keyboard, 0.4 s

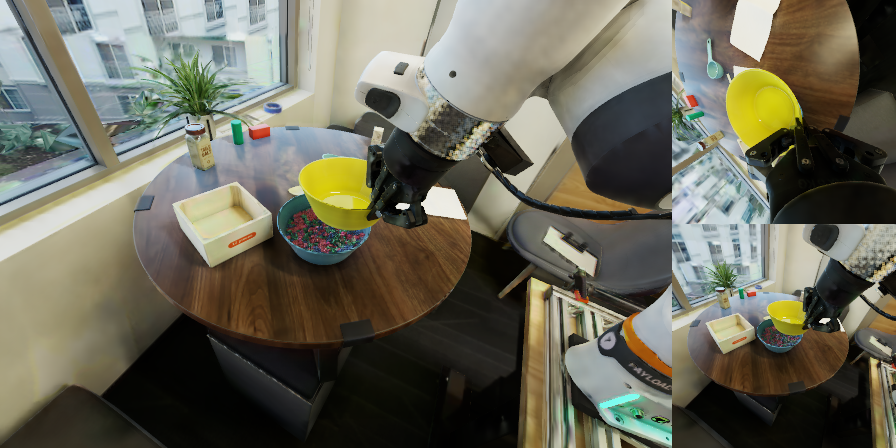R 84 260 325, -17 93 33, 38 37 -85, 4. Camera 413, 7 66 74, 100 -10 0

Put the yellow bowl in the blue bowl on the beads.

> a3 f4 w1 q1 x4
